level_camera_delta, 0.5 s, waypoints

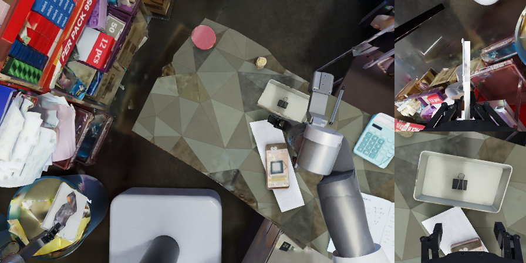R 198 771 46, 6 97 25, 97 0 -24, 72. L -476 891 -266, 28 88 39, -83 42 -36, 9. Camera 1504, -5 100 3, 100 5 0

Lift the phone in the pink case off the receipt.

R481519380494468501501 L375559461477515541491
